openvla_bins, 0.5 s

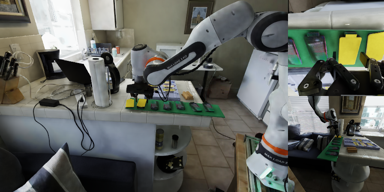R -11 29 867, 2 72 69, -99 -9 12, 62. Camera 460, 1 -89 -45

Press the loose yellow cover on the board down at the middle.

127 123 127 79 125 134 65
